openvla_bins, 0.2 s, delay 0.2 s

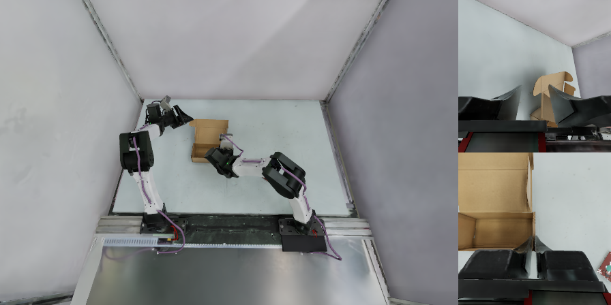R -13 10 1066, 6 -49 87, 100 3 -5, 8. L -227 -175 1124, 60 -41 68, 68 -17 -71, 63. Camera 985, -1 -50 -87

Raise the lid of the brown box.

128 128 128 128 128 128 0 132 129 128 128 129 129 170
